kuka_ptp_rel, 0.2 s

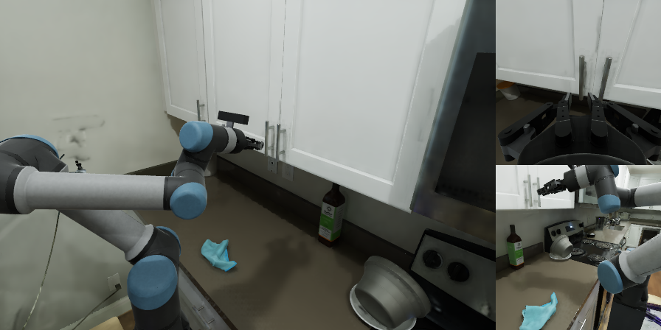R joints -211 -131 139 -160 -49 -18, 426 88 522, 92 22 -34, 23 -97 0, 33. Camera -178 -551 828, 61 68 -40, 74 -67 0

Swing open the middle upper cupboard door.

PTP_REL {A1 0.60, A2 0.65, A3 -0.17, A4 -0.73, A5 -0.52, A6 0.35}
GRIP(32.4)
